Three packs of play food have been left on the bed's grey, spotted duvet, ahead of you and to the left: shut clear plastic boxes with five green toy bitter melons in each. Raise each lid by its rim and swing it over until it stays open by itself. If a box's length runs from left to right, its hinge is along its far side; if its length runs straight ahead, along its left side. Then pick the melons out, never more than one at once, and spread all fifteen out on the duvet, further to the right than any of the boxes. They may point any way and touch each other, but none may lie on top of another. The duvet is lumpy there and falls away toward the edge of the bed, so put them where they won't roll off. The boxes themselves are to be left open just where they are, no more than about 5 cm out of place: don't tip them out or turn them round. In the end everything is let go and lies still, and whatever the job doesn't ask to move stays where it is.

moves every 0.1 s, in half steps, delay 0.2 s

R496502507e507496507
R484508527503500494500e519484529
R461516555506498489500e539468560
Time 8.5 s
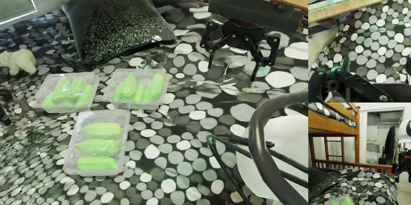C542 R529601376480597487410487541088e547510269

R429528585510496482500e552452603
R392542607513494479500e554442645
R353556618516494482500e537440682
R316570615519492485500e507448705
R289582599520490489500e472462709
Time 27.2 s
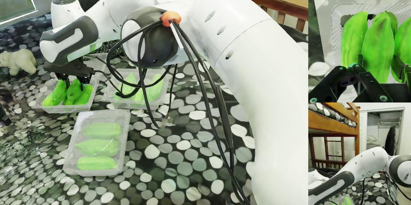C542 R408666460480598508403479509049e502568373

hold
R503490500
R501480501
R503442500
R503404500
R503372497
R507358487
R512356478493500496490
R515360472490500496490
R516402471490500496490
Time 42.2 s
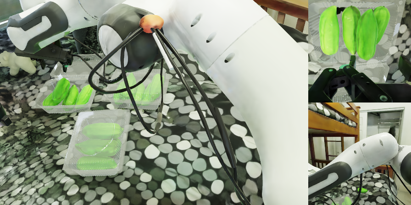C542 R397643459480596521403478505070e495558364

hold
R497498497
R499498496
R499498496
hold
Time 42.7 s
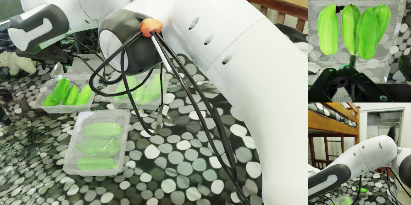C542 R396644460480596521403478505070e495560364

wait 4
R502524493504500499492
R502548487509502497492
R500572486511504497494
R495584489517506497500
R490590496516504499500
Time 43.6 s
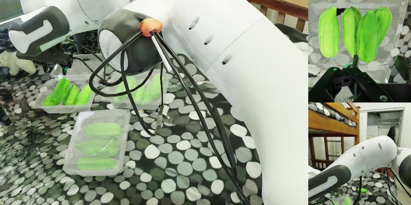C542 R397647458480596521402479505062e494561364

R486588500511504500500
R486572505510504502500
R486556514510504502500
R483538520511502503500
R481526518511502503500
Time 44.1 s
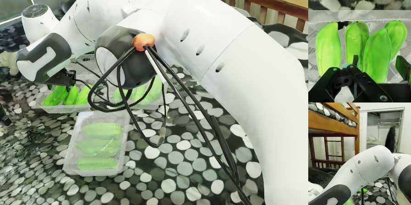C542 R396663455482596523402481506062e492566363

R481514518510502504500
R484506515508502503500
R486500514508502503500
R487500513508502503500
R490500513508502503500
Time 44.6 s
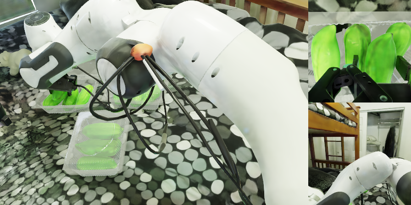C542 R395667456482595524402480506062e491571364

R491502511507502502500
R491502508507502502460
R493502507506502500460
R496502504504502501460
R499500504503500500460
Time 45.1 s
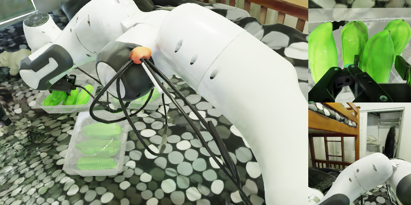C542 R394667457482595526402479506055e491572363

R501502501500500500460
R503502500500500500460
R503500500500500500460
hold
hold
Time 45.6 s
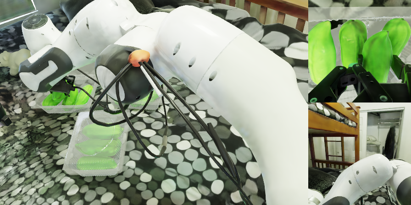C542 R393667458481594528402479506049e490572363

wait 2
R501490499
R501480499
R501442499
R503402497
R504408496
R511432489
R519468482493500493490
R520490480493500493490
R520498480493500493490
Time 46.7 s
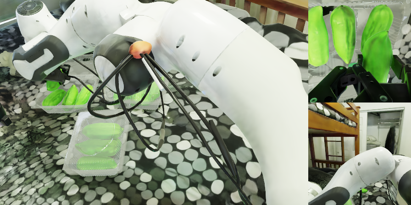C542 R391656460479593531403476505049e491567363

R519496482493500493490
R513490485494500494490
R509488489
R503490492
R500496494
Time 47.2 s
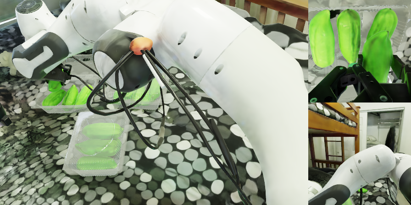C542 R393656458481594529402479506049e491565362

R499502496
R496504499
R497504500
R496502501
R496502504
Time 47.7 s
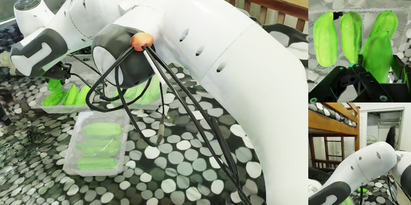C542 R394655457482594528402480506049e491563362

R496502504
R496500504
R496500504
R496500504
R517464503501494501490
R538428502501492501490
R566432500501484499490
R592448491500480497490
R606472486500478497490
R613490479501476496490
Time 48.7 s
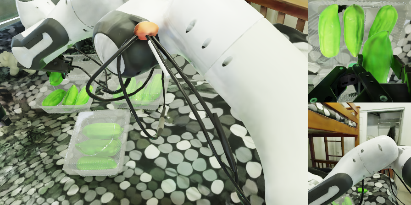C542 R398648459482594528402480502049e494557362

R615498475501474496490
R612498472501474496490
R612494472501474496490
R612490475503476497490
R611488476503476497490
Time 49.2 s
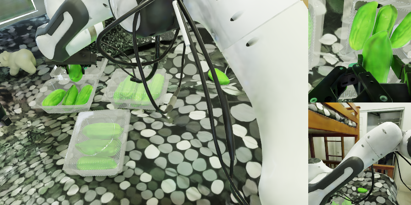C542 R416647459481595525402483488049e504542363

R609488478503476497490
R609488478503476497490
R606488480504476499490
R606488483506476497490
R606488483506476497490
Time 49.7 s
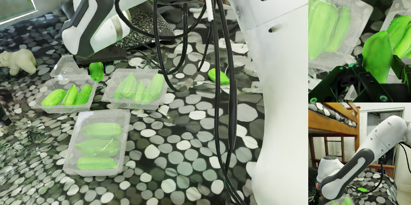C542 R435647457480595522404486474049e514532363

R605488485504476499490
R605488485504476499490
R605488487504476499490
R602488487506478500490
R601486489506478500490
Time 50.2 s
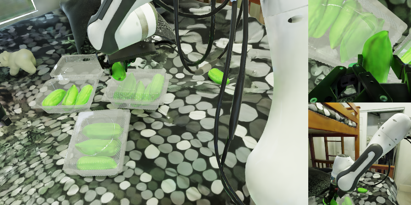C542 R454648456480596520409490459049e525525362

R599486487504478501490
R598486489504480501490
R599486490506480500490
R601486492506480500490
R598486492506480500490
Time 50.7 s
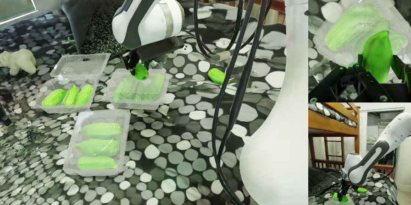C542 R473648454480596518417493445049e535520361

R599486493506480500490
R599486493506480500490
R598486494507480499490
R598488494507480499490
R598490494507478499490
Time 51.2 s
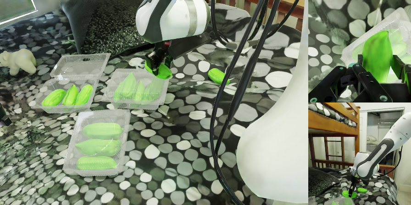C542 R489648453480597516424494435049e543517359

R596492496506480500490
R589512497506482500490
R581532497504484499490
R568544498504484499490
R541564505506490500490
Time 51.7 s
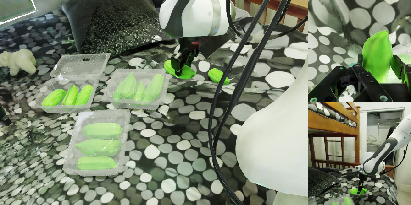C542 R509650452480597514436497424049e551515357

R522582512507496502490
R513594516507498502490
R505590517507500502490
R504580521507500502490
R502560525507500502490
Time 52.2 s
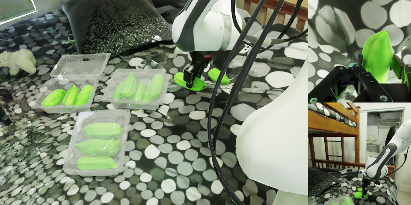C542 R516662449480597512440497420049e555520362

R504546530507502502490
R507532533506502500490
R507524533507502499490
R507516533507502499490
R507510530507502499490
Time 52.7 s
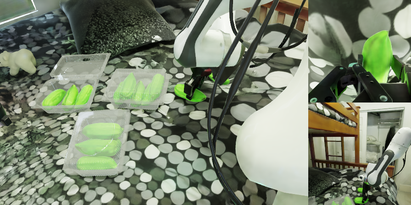C542 R516673448479597511440496420049e556526368

R505506528507502499490
R507504527507502499490
R507502527507502499514
R507504521506502500511
R503504514503502500511
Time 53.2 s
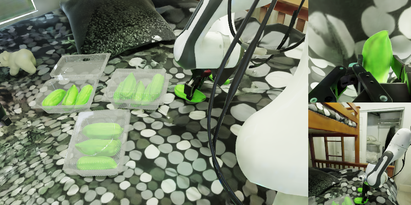C542 R516674449479597513441498420049e555527370

R501504507501500501505
hold
hold
hold
hold
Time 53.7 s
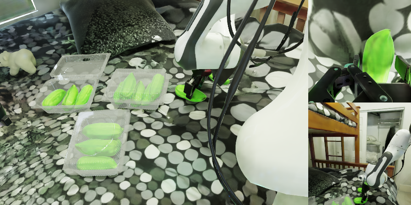C542 R516675452479597515440499420060e555528370

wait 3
R500458497
R500418497
R504380496499500499511
R510358487497500497511
R512388478496500496508
R510430468494502497500
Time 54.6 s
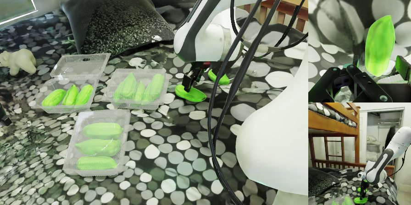C542 R515666455477596517440500420067e557525367

R508470462492502497500
R505494462492502500500
R503498469492502500500
R503496472492502500500
R503492480
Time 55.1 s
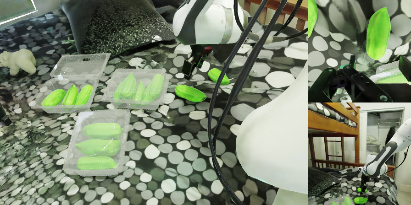C542 R516655455479596517440501420071e556518360

R502490487
R502490493
R501494496
hold
hold
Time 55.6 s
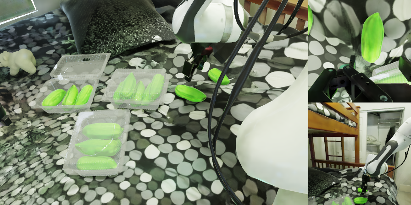C542 R516654452479597514440499420071e556517359

R500504503
R500504503
R499504504
R499504504
R499504504
R499504504
R499504504
R496502507e500504506
R486502514500504503500e497508508
R471500525500508503500e493512515
R451496542498514507500e485518525
R428494556497522508500e475526535
R411494567494528508500e465534542
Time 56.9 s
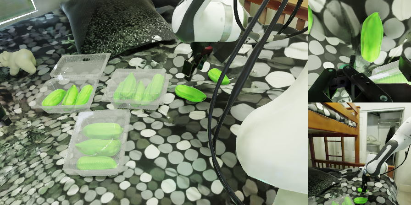C542 R515654452479597515439499421071e555517359

R396496573491532508500e455542549
R384498579491536508500e448548553
R373500582490540510500e438556554
R362502581490542510500e428562556
R350504578489544508500e419568554
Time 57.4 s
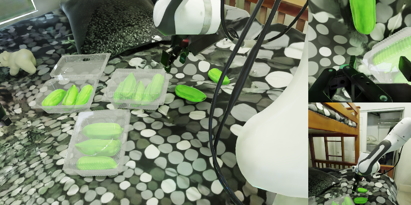C542 R498651462475596516428493431071e549521364

R341506574489546508500e412574550
R331508567490548507500e403580544
R324508557489548505500e396584537
R321508546490546504500e391586528
R317506536491546503500e387588518
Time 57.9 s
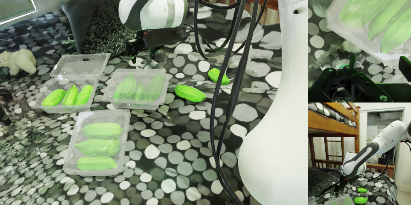C542 R469648472473595516413483453071e535530370

R316506523494544503500e385590508
R317504510496542501500e387590498
R320504499499540501500e390590490
R326502488500538500500e396588484
R336500478500536500500e404586479
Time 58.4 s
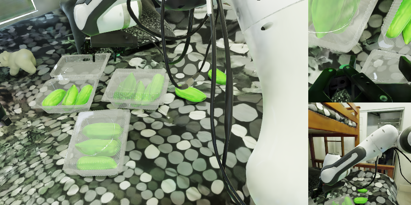C542 R434646472472595517405476478071e516542371

R350500472503532500500e411582475
R366498471503528500500e421576473
R384500470504526499500e432570474
R404500473504522499500e444564477
R427504482504518499500e456554481
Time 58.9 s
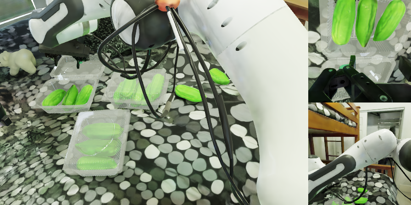C542 R406644464472594520404473494071e501551367

R455506494506514497500e469544488
R477510505506510497500e480534494
R493512510504508496500
R500512511504508496500
R500510508503506494500
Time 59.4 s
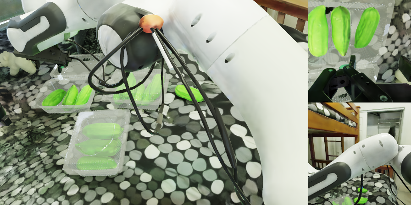C542 R392642459472593522404471501071e495558363

R497510506503506494500
R497510506503506494500
R496510504504504496500
R497508503
R499504501
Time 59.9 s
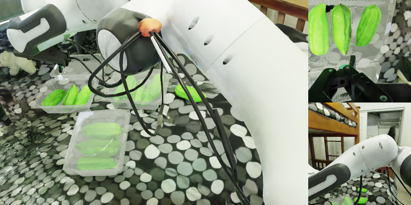C542 R392643460473594523404472503071e494559364

hold
R503498503
hold
hold
hold
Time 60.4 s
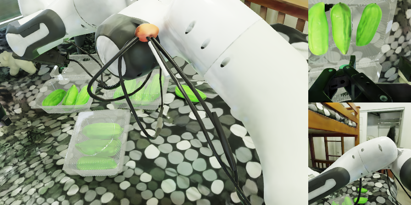C542 R392644460475594525404473503071e493561363

hold
R497524489506514506481
R496546479513526513481
R492568469518536516484
R495580457521540519493
R496578459518536516500
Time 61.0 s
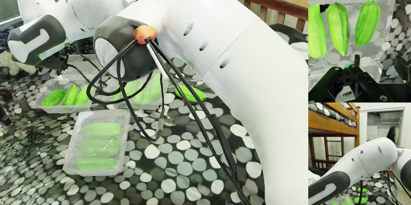C542 R391647460474592530405469510055e492561362

R496576465514528514500
R490578481510518510500
R484580498507510507500
R481568510506504506500
R474554517506502506500
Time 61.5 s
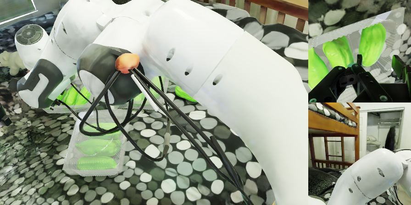C542 R388663453475587542411462525051e485564355

R474536519504500507500
R476526515503500506500
R483516514
R490510513
R496506510
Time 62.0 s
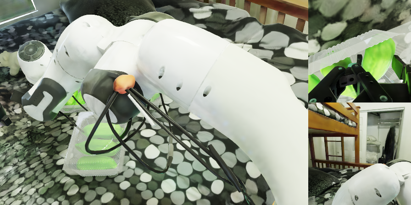C542 R385672453474586544411461525051e484573355

R498504507
R500502506
R500502506
hold
hold
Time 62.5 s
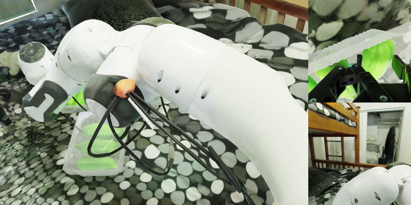C542 R385673455473585545412460525051e484576356

R499502496
R497502494
R499500496499500501460
R500500497499500501460
R501500499500500500460
